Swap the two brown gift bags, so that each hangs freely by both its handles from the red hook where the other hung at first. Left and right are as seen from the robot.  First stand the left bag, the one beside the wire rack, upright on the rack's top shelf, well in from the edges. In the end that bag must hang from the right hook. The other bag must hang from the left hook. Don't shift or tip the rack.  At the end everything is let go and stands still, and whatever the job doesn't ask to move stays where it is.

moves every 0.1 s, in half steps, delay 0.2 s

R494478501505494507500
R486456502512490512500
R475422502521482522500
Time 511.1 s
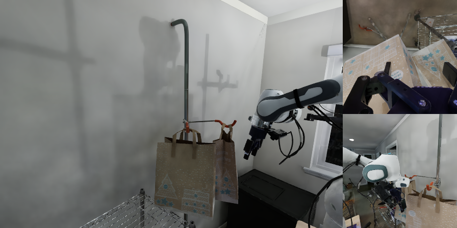C510 R597592449482598508426492433088e652499335

R465394503527476531500
R458374499530472537500
R456368499532468540500
R456366497534468540500
R456368499534468540500
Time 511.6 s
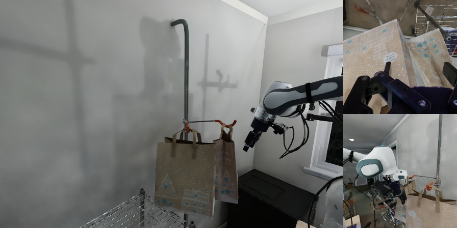C510 R593579450470594517435493424088e659504330

R456370499534468540500
R456372499532468540500
R462390500527472535500
R467406501524476530500
R477438502517482521500
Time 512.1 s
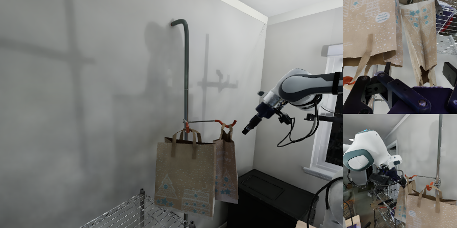C510 R587556450447580527451497413088e671513324

R485462504510488514500
R489476504507492507500
R491482507505494507500
R491484507503496505500
R491484507503496505500
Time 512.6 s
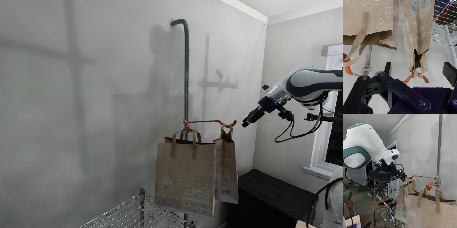C510 R584549449438574528458500409088e677517325

R493486507
R497492506
R499496506
hold
hold
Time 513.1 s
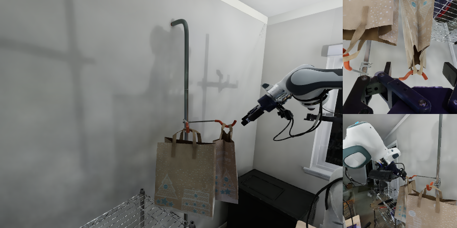C510 R583546450436572528460500408088e678517326

hold
hold
hold
hold
hold
hold
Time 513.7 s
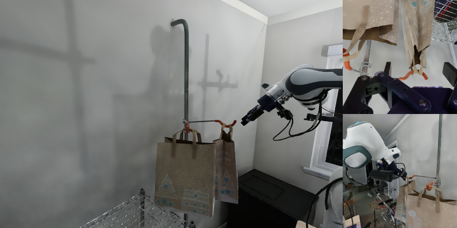C510 R583547450436572528460500409088e677516326

hold
R478510498497500491500
R458522499493498483500
R433534501490496472500
R418542507486498463500
R423542510484500463500
R427544513482500459500
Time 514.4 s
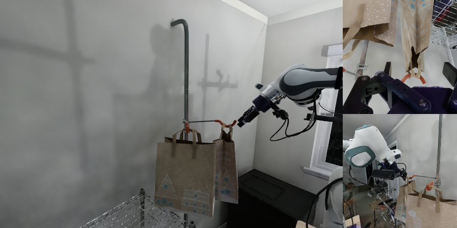C510 R577549450440576525463501407088e674513330

R431546511483500457500
R442540511484500459500
R442542511485500455500
R444546511483502453500
R458538511487502457500
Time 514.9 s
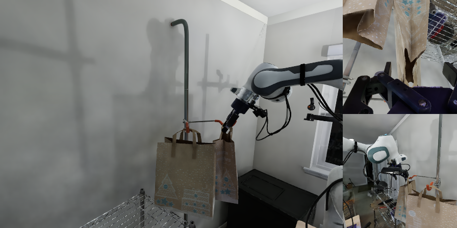C510 R559558450458589516468501405088e657500343

R465550515491504468500
R475564516494506477500
R486566514495508483500
R492568513498508488500
R492566515501508492500
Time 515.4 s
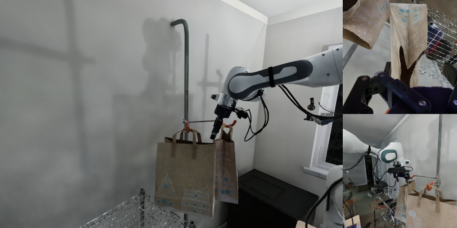C510 R549567451472596509470501405088e644495353

R494566511501508494500
R497570508501508496500
R502550500500508498460
R507530497500506500460
R509512493500506500460
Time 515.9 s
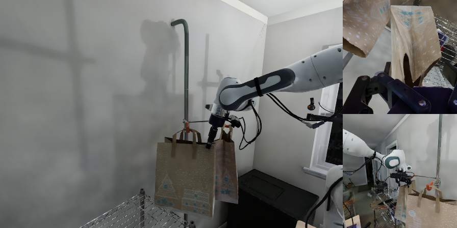C510 R546580454477597509470502405087e636493358

R509502493500506502460
R511500492500506502460
R511500492500506502460
R511502492500506502460
R510502489500504500460
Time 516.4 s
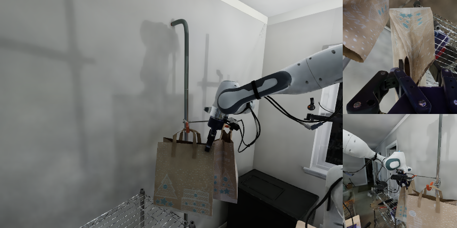C510 R545582455477597509469502405045e635493359

R508500491500502500469
R505500495500502500469
R504500499502500498469
R504500503
R503500505
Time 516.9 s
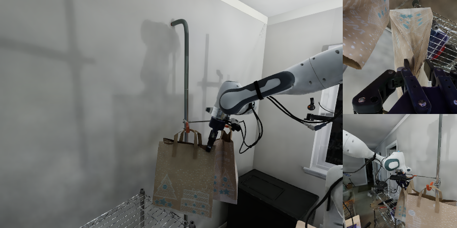C510 R546582453476597509467501406031e637493358

R501500504
hold
R498474498498500500490
R497448493
R494428475496500499490
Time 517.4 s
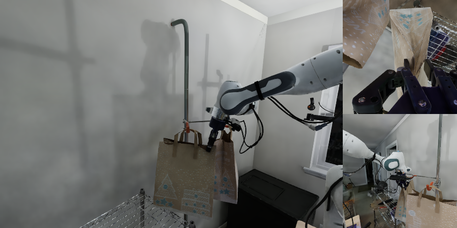C510 R547582454477597510467502406031e637494357

R493416456
R492422434
R493432420
R498454437
R500470437
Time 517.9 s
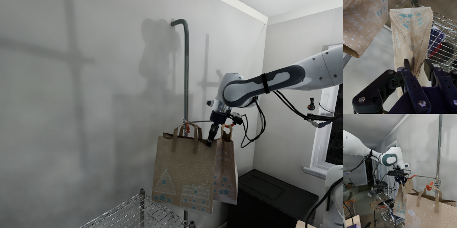C510 R545571447476597510467501406031e642494353

R504484440
R504490440
R502492450
R503492454
R505492458
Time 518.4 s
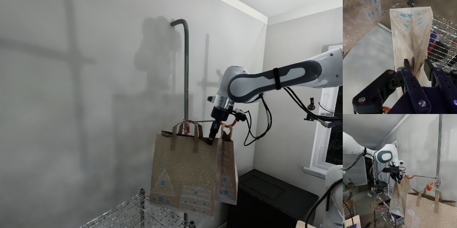C510 R544567438476597510467501406031e647495349

R504492462
R504492464
R503492468
R505492468
R505494470
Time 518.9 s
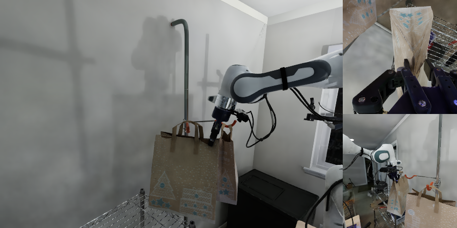C510 R544567432475596510467501406031e650496347

R504494472
R503494478
R505494483
R504494486
R504494488
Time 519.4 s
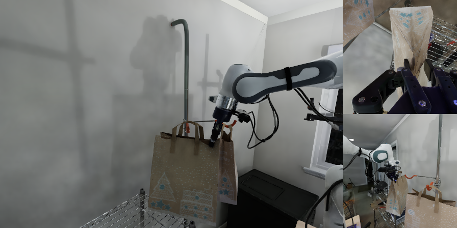C510 R544566429475596510467501406031e651497345

R504494488
R504494488
R501494492
R501494496
R500494500
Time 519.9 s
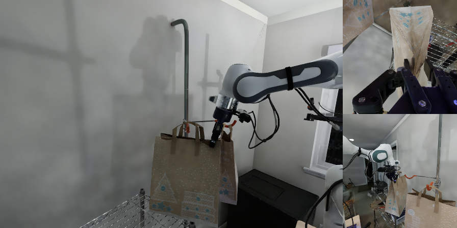C510 R544566428476597509467501406031e652497345

R499494504
R499496506
R499498506
R499500504
R499502504
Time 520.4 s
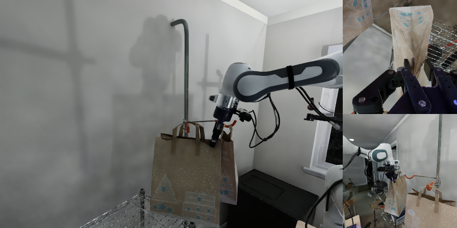C510 R544566427477597509467501406031e652497345

R499502504
R497502504
R497502504
hold
hold
hold
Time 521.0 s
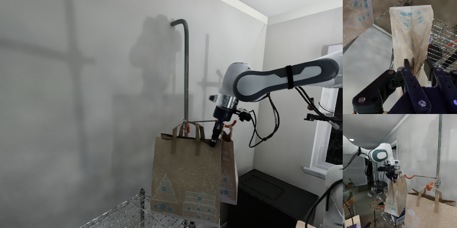C510 R544566428477597509467501406031e651497345

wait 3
R473502492500490502490
R448502484500480502490
R421504477500468502490
R401506474500462502490
R396508477499462504490
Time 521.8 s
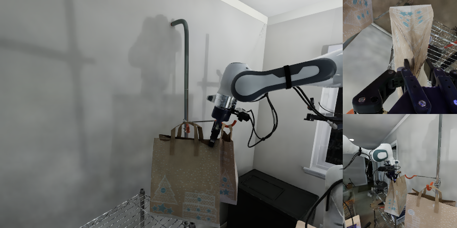C510 R542566427477597508471501404031e649496346

R391508483499462504490
R388508488499462506490
R390508492501462506490
R387510496501460506490
R387510500501458506490
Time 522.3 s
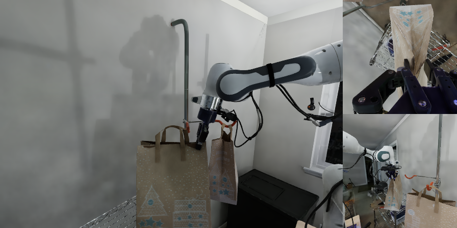C510 R525567422477597502493500400031e640494353

R396510504501462508490
R394510507501462508490
R393512511501460508490
R403510513501464508490
R400512514501462508490
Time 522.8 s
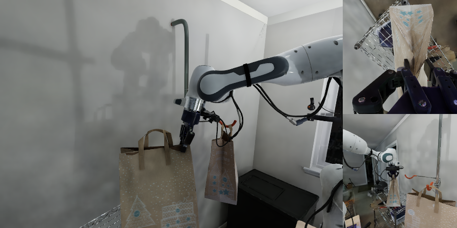C510 R507569420476597495519500402031e624493360

R398512516501460506490
R404510515501464506490
R402512515499462504490
R401514512499460504490
R407512511499462504490
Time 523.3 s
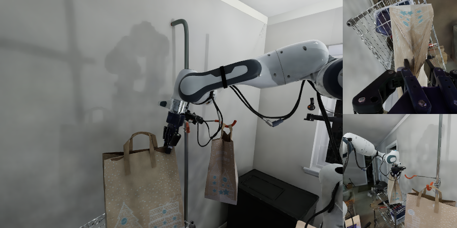C510 R490572422474596490541502409031e609496366

R403512513499460504490
R401512512499460504490
R407510511499464504490
R419514511499468504490
R431518511499470504490
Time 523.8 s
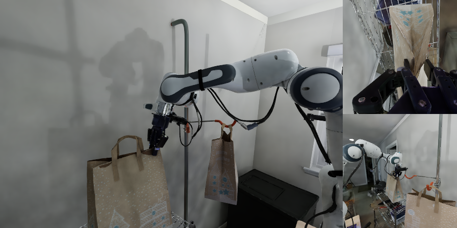C510 R475575423476596484561502421031e594502372

R452512510499478504490
R466514509499486504490
R477516506499492504490
R484518501
R486510500
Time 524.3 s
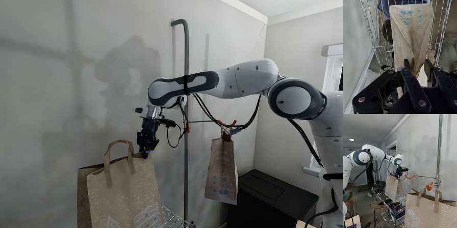C510 R467580425477596481570502428031e585508375

R488510500
R488510502
R488512502501498506490
R489514504501500506490
R487516504501500508490
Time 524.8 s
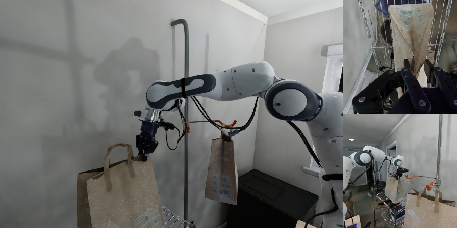C510 R466583424479596480570501429031e584509376

R487514504501500508490
R489510502501500508490
R492506501501498508490
R494502501503498509490
R494500501503500507490
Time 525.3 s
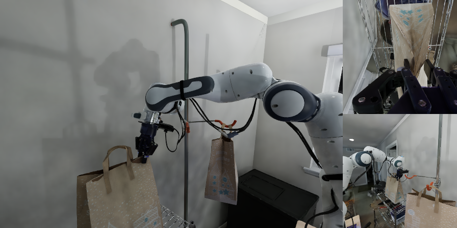C510 R466585424478596480570501429031e583510377

R494500501503500507490
hold
hold
R505498497
R505496495
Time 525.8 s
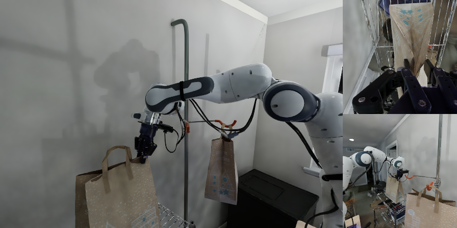C510 R464586425476595481570503429031e583510377

R505494495
R503496494
hold
hold
hold
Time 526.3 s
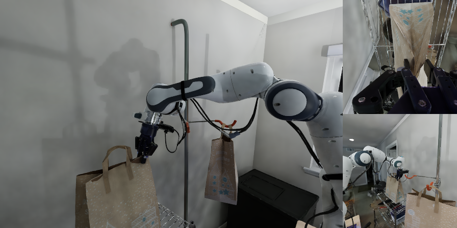C510 R465585425475595481570504429031e584509376

hold
R499502504
R499500504
R499500504
R499500504500500500540
R499500504500500500540
R499500504500500500540
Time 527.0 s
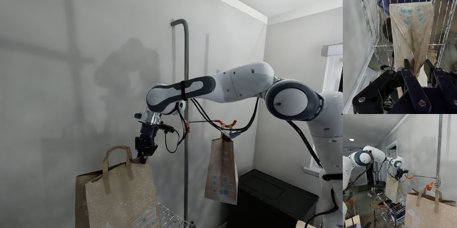C510 R465585424475595481571504429031e584509376

R498500502500500500540
R498500502500500500540
R498500500500500500532
R498500500500500500524
R498500500500500500515
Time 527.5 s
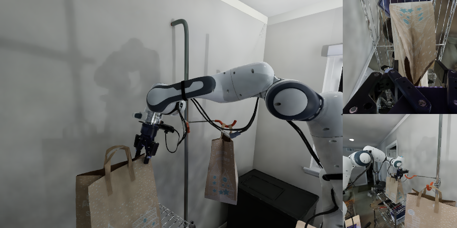C510 R465585425475595481570504429068e584509376

R498500500500500500507
hold
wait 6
R505472507
R514442512
R531406521
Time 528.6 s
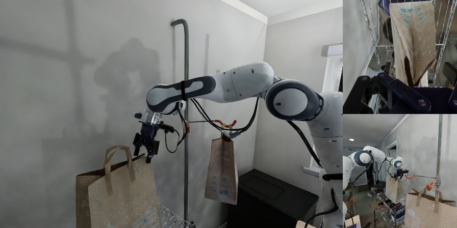C510 R465585425475595481570504429088e584508376

R551380522499498494500
R576372528502498486500
R594376533507498481500
R605388541510500477500
R608398544512502476500
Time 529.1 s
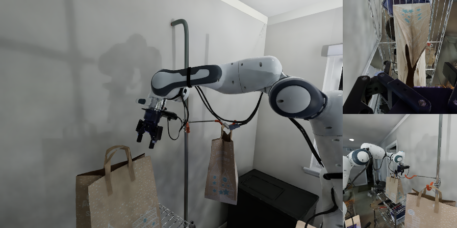C510 R470567429475595482571505430088e587507376

R604420547512502476500
R600438548510502477500
R593452549509500479500
R592466555509498481500
R594476560509494483500
